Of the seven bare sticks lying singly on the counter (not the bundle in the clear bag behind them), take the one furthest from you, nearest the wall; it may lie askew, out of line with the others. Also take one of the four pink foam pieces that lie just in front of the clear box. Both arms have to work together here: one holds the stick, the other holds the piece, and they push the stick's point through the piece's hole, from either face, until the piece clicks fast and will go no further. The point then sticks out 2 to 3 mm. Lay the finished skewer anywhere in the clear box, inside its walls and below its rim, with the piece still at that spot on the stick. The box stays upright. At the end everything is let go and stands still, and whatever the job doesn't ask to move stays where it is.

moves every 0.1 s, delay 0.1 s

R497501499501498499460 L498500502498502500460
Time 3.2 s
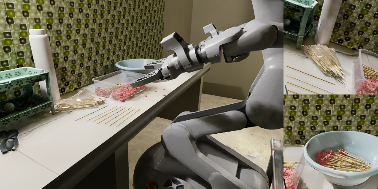C521 R554542544417535545548501588119e685504447 L493549436422540547536467587118e638503364

R495503497502496497460 L495501503497504500460
R488506494504490493460 L489500508493509500460e465530473
R482508492506485490460 L485499513490514500460e445544467
R478507491507484490460 L482497517489517501460
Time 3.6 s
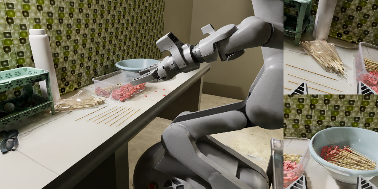C521 R551545542416540538539495592054e685510454 L491551436426546550542474587054e630510359

R477507491507484490481 L481496518489517501468
R478507491508484490500 L480496518489516501483
R478506492508484490500 L480496517489516501494
R479506492508483490500 L480498514489516501500e412505474
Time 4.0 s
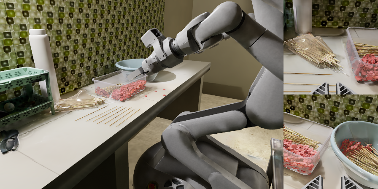C521 R543549537416550522515482597023e683524477 L485552441439555557561487578009e601526350

R480507492508483489500 L479499512488516501500e412476458
R480508492507484489500 L477502507487515502500
R480508492507484490500 L476504506486515502500
R480508492508484490500e466494575 L478504508486515501500e426450481
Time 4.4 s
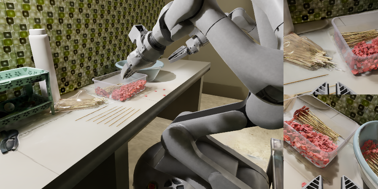C521 R536553533421561508489473596023e673531506 L479554447453564561577497563009e568519339

R481509492508484489500e462487573 L477502507487515501500
R481507496509484490500 L476501506487514502500
R480506496509485490500 L477501507487515502500
R481507496508485490500 L475499508488515502500e449424508
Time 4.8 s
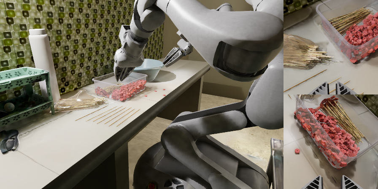C521 R529559527431572496462469587023e659527533 L473557451467575557590506544009e541499336

R480503500509485491500 L473498507488514502500e454422516
R479502499509485491500 L473498506488514503500
R476498499509485492500e448462542 L468490508489514504500
R474495502509485493500e447462535 L462484511490514505500
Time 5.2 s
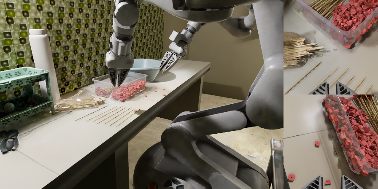C521 R525566521447584488438471573023e640516551 L469564453481586548597509522009e522476343

R471492503509485493500 L465486515490516504500e461501536
R470491501509485494500 L468487519490517503500e462500539
R468490497508485495500 L472489521490516503500e465495541
R471494493508485494500 L474489522492515503500
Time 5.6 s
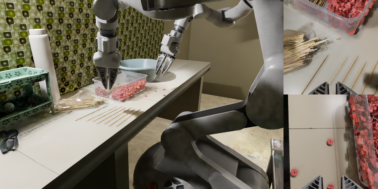C521 R520571518464592487419476554023e620505560 L461568455489593535599512498009e509475356

R473497491507484493500 L477495518492515502500
R475499488507484492500 L481501515491515501500
R477501488507484492500 L484505514490516501500
R479502486507484492500e450469491 L486507512490515500500e483483541
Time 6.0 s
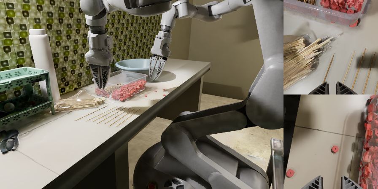C521 R513574514480597489407484532023e601497560 L454570459495597522596511475009e499473371

R482503487506485493500e455469489 L489508511491513500500e487482538
R481495492505490497500 L488497511495509502500
R488498492503492496500 L492500508496508501500
R494503492503492495500 L496506503495507500500
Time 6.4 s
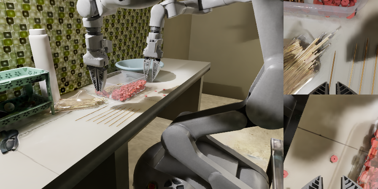C521 R507576509491599494401492515023e585488556 L450574461498599511591507459009e494468384

R493503493503493496500e478480490 L498507502495507500500e496487519
R494502494503494497500e481477492 L499505502496506500500e497484517
R489497497503495499500 L492496506499504502500
R493499497502496499500 L495498505499503501500
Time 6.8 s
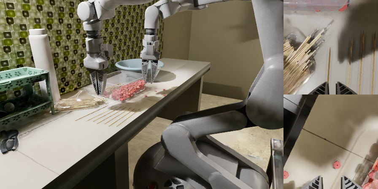C521 R506577507497600497400498506023e578482552 L450578461499600505587503451009e493465392

R498502497501496498500 L498504502498503500500
R498502497501496497500e488482493 L499504501497504500500e499488515
R497502498502496497500e486479492 L499504500497504500500e499485516
R491495499502498501500 L494494506
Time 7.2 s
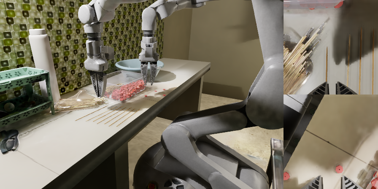C521 R506579505502600499400502501023e574479549 L450580460500600500584500447009e493464396

R495497499 L496495505
hold
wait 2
R500502502500498500500 L500503501
R500505502500495500500 L500505501
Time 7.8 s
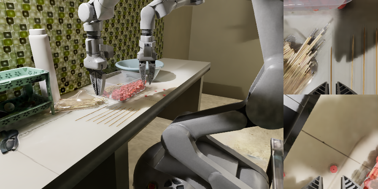C521 R504578505501600499400501499023e572476548 L449579462499600501584501445009e493461398

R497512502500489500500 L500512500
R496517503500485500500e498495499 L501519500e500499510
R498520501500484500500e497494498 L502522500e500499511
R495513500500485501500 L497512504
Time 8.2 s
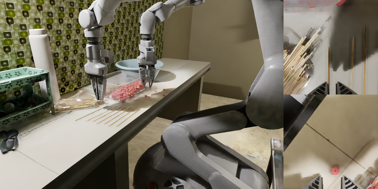C521 R504584506502600500401502484023e572476548 L450585461500600500584500446009e493462400

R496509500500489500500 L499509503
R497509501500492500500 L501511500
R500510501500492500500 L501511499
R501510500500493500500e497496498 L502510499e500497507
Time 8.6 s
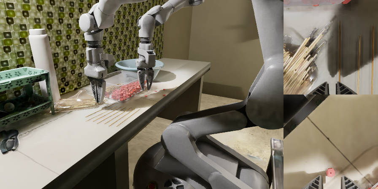C521 R503588506501600500405501469023e571476547 L449589462499600501584502445009e493463402

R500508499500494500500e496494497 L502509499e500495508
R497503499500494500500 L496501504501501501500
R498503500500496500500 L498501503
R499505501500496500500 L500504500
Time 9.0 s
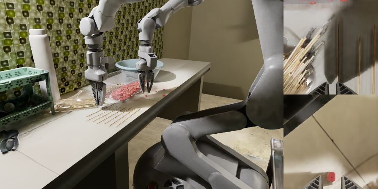C521 R503591506502600500407501462023e570475546 L449592462499600501584501445009e493463404

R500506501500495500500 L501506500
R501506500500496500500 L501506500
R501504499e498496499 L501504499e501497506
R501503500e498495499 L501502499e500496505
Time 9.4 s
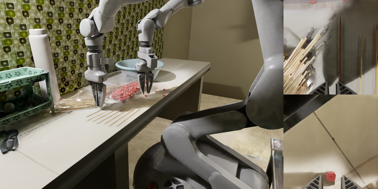C521 R503593506501600500409501458023e570475546 L449594462499600501584501445009e493463405

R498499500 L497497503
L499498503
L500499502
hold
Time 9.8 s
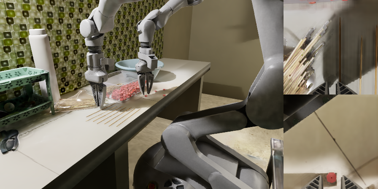C521 R503593506501600500409501457023e570474546 L449593462499600501583501445009e493462406

hold
L507499506
L513497512
L515496514
L508497509
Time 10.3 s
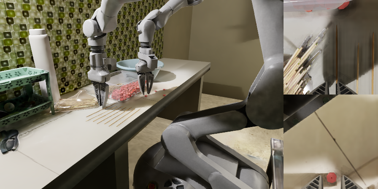C521 R503593506501600500410501457023e570474546 L452593464499600501583501445009e493462406

L506499507
L507500508
L508500508
L507500506e501496507
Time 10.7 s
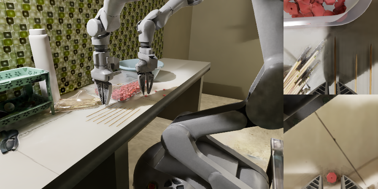C521 R503593506501600500410501457023e570474546 L455593467499600501583501445009e493461408

L506501505e501495507
L503498507
L504499506
L505500504
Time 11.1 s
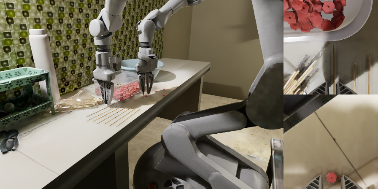C521 R503593506501600500410501457023e570474546 L457593469499600501583501445009e494460410

L504500504
L503500502
L502500501
hold
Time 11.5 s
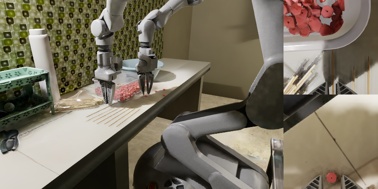C521 R503593506501600500410501457023e570474546 L458593470499600501583501445009e494461410

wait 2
R500502500 L500503501
R500504499 L500505501
R501506499 L500507500
R502507499 L500507500
R502507500 L500506500
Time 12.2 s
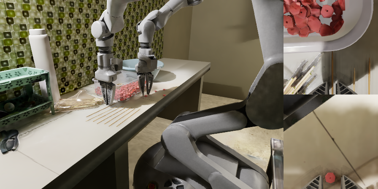C521 R502594506501600500410501457023e569475545 L458595470499600501584501445009e494461411

R502507500 L500506500
R501505500 L500505500
R501503500 L500503501
R501502500 L500501501
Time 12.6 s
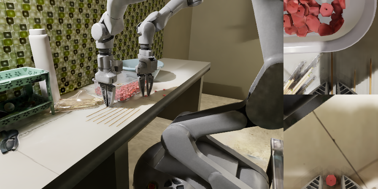C521 R502595506501600500409501458023e569476545 L458597470499600501584501445009e494463411

R501502500
R501502500
R501502500
hold
hold
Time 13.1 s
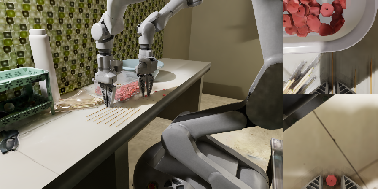C521 R503596506501600500410501457023e569476545 L458597470499600501584501445008e494463411

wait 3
L500502500
R500500500500500500494 L500502500500500500495
R500500500500500500494 L500502500500500500495
R500500500500500500489
R500500500500500500490
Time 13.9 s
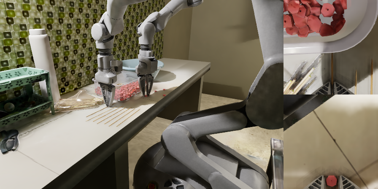C521 R503596506501600500410501457015e569476545 L458597470499600501584502445001e494463411

R500500500500500500493
R500500500500500500495
R500500500500500500495
R500498500498501500504 L499497498502500499500
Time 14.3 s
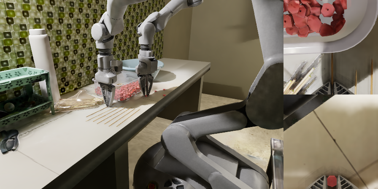C521 R503596506501600500410501457012e570476545 L458597470499600501584502445001e494463410

R500496499497503500500 L498493496504500497500
R500491498493506500500 L496480493508500494500
R499486497489509501500 L494469491512499491500
R499482499487512501500 L493464494514498491500
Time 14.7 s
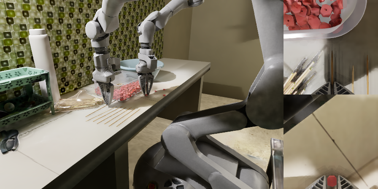C521 R503594506501600494407499462012e572476548 L458592469505599510583501445001e493461404

R500480499485514501500 L493464497514498491500
R500479499485514501500 L498466505514498491500
R501479499485514501500 L502468511514498491500
R501479499485514501500 L508481517513499491500
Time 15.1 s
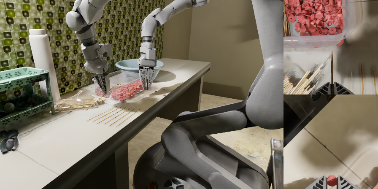C521 R503586505497596474402492481012e582476556 L457578471518594530585501447001e493459392

R501479499485514501500 L510492520512499491500
R502479498485514501500 L511503516509499493500
R502479498485514501500 L509510512507500494500
R503480498485514501500 L506509507505500496500
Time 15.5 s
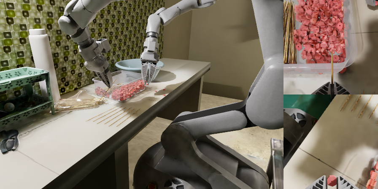C521 R504578504489589456401489503012e593478562 L460574479527585545586500448001e493463391

R503480498485514501500 L505508503503500497500
R504479498485514501500 L502503501
R504479498485514502500 L501502500e500496504
R504480498485513502500e536512505 L502501501500500500510e499495505
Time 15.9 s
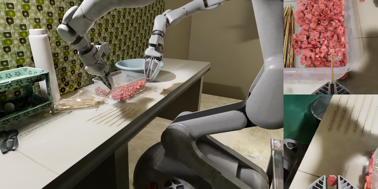C521 R506570503478578441403491524012e606480566 L462577480530582548586499449001e493467393

R505483498486512501500e532511503 L498498502500500501510
R506491498490509500500 L500498502500500500507
R504491499493507500500 L500500502
R504491498493507500500 L500501502
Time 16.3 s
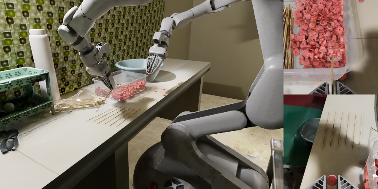C521 R508564502467567433408494539012e617483567 L462578481530582548586499448009e493466394

R503492498493506500500 L500502501
R503494498494505500500 L500502500
R502494499495504500500 L500502500
R502496499496503500500
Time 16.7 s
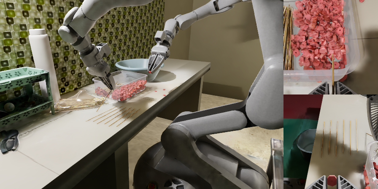C521 R509561501462561431412498547012e622484568 L462578481530582548586499448009e493466394

R502496499496503501500 L500502500
R503495498496504500500 L500502501
R502496498497503500500 Le500495505
R501498500 Le500495504
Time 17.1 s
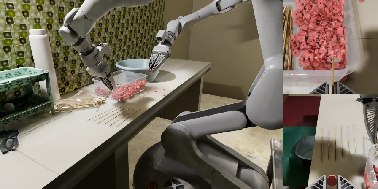C521 R509560500459558430414499550012e626484567 L463579481530582548586499448009e493466395

L496495502
L497496502501500501495
L498498501500500501495
hold
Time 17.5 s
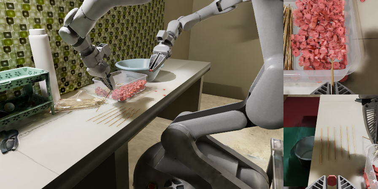C521 R510560501458557430414499551012e626484567 L462579482530582549586499449003e493465396

hold
hold
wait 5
L500495497
L500490493
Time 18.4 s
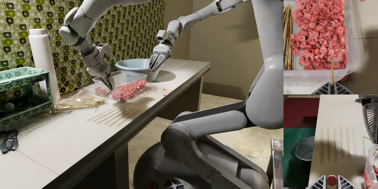C521 R510559501458557429414500551012e626484567 L462578481530583548586499448001e493464395

L513483487
L526479482
L530481486
L531485492501499500500
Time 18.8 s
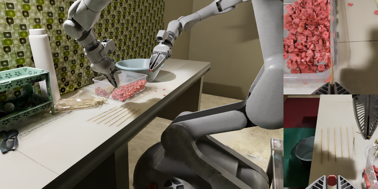C521 R510559501458557429414500551012e626484567 L470573476530583548585499448001e494459385

L524490495
L524493499
L530495503
L526496503
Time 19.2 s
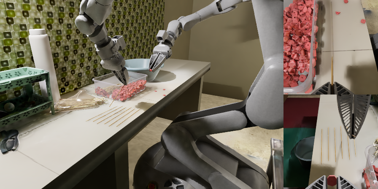C521 R510559501458557429414500551012e626484567 L482570475530582548586499449001e497456375

L525497507501499500500e504502488
L528498512e503503491
L527501509
L521501511
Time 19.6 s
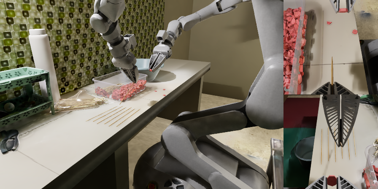C521 R510559501458557429414500551012e626484567 L492569479529582549586500449001e499455371

L517500514
L515500513
L513500510
L511500509
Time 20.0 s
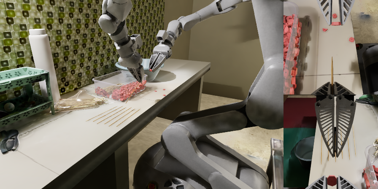C521 R510559501458557429414500551012e626484567 L498569483528582549586500449001e498455373

L509500507
L507500505
L506500504
L505500505
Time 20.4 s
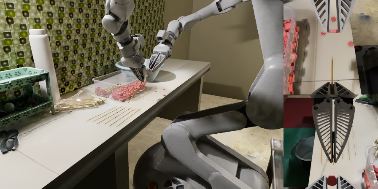C521 R510559501458557429414500551012e626484567 L500569485528582549586500449001e498455374

L505499506
L506499506
L506499506
L505500504
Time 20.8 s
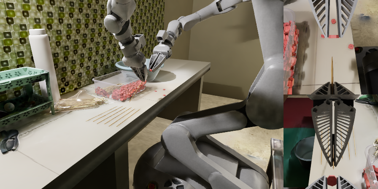C521 R510559501458557429414500551012e626484567 L501569487528582549586500449001e497455376

L503500502
L502499501
L502499501
L502499501
hold
